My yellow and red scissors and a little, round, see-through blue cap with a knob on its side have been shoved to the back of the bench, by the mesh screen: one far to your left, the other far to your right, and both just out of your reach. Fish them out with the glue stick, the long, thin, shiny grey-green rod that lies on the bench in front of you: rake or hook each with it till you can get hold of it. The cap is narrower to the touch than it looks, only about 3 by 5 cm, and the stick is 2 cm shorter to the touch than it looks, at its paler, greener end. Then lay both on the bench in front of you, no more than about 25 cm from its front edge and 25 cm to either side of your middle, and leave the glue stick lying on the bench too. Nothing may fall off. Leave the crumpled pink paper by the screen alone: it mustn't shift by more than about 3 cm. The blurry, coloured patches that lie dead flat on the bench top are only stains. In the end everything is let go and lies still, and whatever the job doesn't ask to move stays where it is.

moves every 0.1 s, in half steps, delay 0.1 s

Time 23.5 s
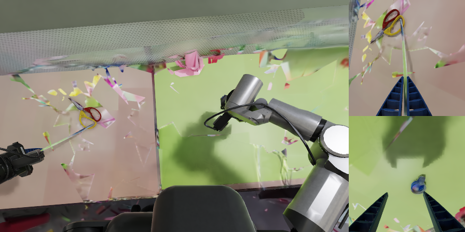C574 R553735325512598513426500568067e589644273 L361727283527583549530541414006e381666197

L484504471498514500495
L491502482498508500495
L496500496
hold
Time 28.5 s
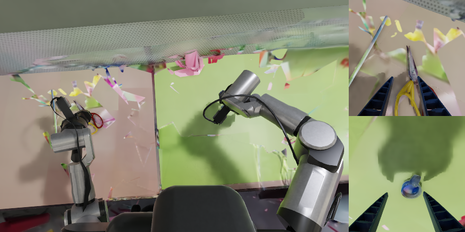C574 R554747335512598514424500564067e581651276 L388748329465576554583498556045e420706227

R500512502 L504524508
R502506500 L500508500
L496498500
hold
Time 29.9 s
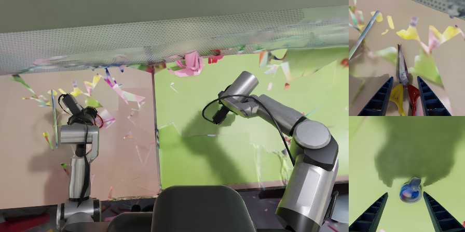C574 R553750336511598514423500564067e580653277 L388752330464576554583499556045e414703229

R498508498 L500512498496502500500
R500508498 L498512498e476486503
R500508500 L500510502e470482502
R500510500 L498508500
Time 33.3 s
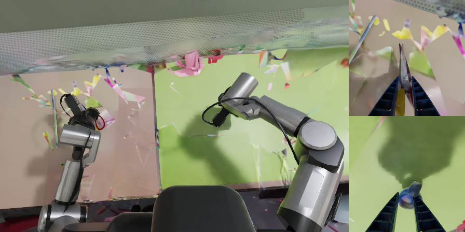C574 R552744330512598513423501564025e583650275 L397746326470576558589500546023e403697222

R477480437 L598496431500548500490
R474494425 L602504426500548500490e468474426
R476500423 L604502428500548500490e470470433
R476502421 L606502426498550502490
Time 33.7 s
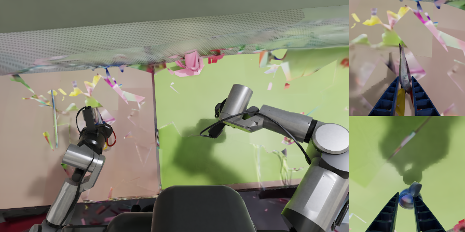C574 R546742316511598514423500564025e588646273 L417745312492576565599500513023e398693208

R476502419 L604500428500550500490
R476502419 L604500428500550500490
R474504421 L604502426500550500490
R478508429 L606502426500550498490e493484472
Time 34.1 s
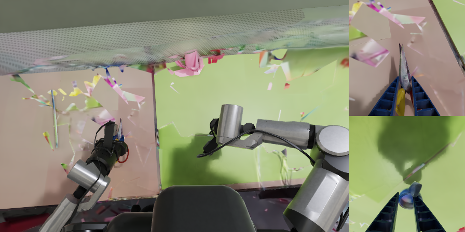C574 R542742301512598514423500564025e590647272 L439745298515576564597501477023e394688200

R478514433 L604502426498548500490e497488480
R483528447e486508509 L599506433500542498490
R486538457e481510511 L595510439500540498490
R493536474 L566534454500526500490
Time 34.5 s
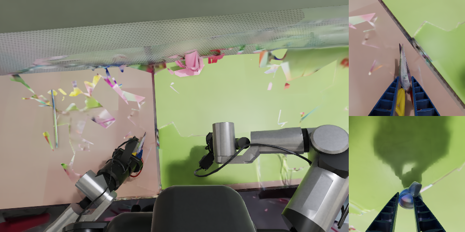C574 R538747291512598514423500564025e588649273 L459747284534576555585500448023e394687196

R493532482 L547550471502512500490
R497524490 L523546485e537526474
R500518496 L512528491e529518478
R500510500 L502508502
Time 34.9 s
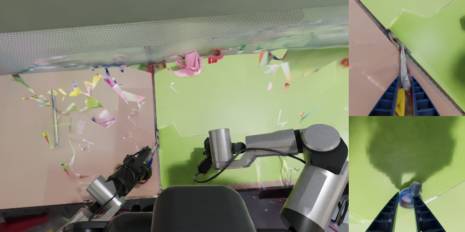C574 R537752289512598514423500563025e586651273 L464755280537576554582501443023e397689194

Re496494504
Re496492504
hold
hold
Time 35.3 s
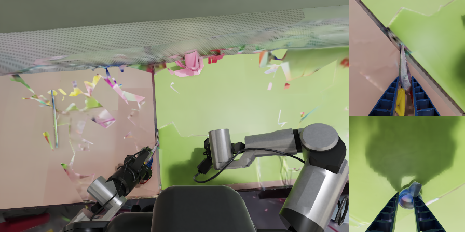C574 R538752288512598514423500563025e586651274 L464756280536576554582500443023e399690193

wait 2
R500500500500500500540 L500500502500500500518
R500500500500500500540 L500500500500500500518
R500500500500500500535 L500500500500500500515
R500500500500500500514
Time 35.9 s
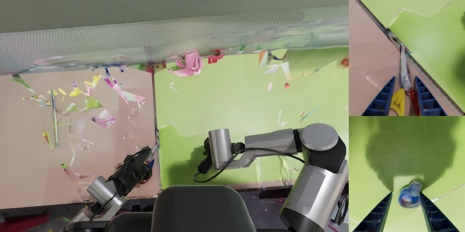C574 R537752288512598514423500563063e586651274 L464755280537576554582500443039e399690193

hold
hold
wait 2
R500478500 L500480502
R500458500 L500458502
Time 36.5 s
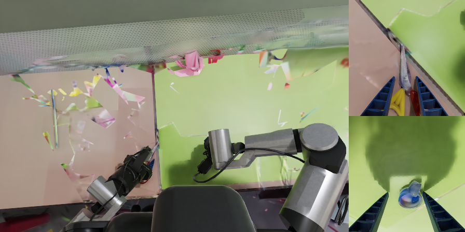C574 R538751288512598513423501564065e587649273 L464754280537576554583500444039e397689193

R522440503 L476440503
R544432504 L452434503
R550444505 L444450501
R542458506 L454464500e468452492
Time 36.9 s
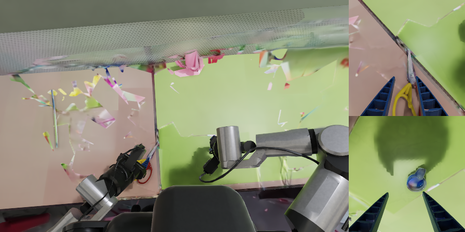C574 R544740288512598513423501563065e592642270 L458742281537576554582500443039e392683194

R524478503 L474484497e485476491
R508490502e506484496 L490494499
Re498490502
hold
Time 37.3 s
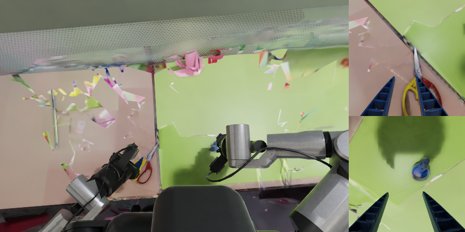C574 R547737288512598514423500563065e596638268 L454740281537576554583500444039e388679193

hold
hold
hold
hold
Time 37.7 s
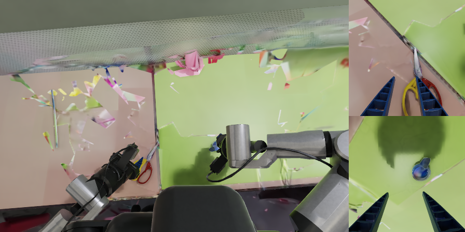C574 R547737288512598514423500563065e596638268 L454740280537576554582500443039e388678193

hold
hold
hold
hold
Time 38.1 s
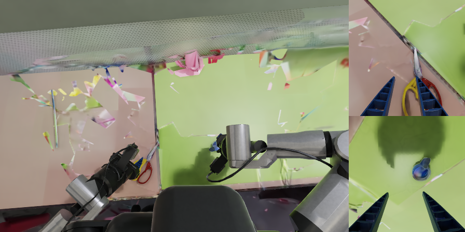C574 R547737288512598514423500563065e596638268 L454740280537576554582500443039e388678193

hold
hold
hold
hold
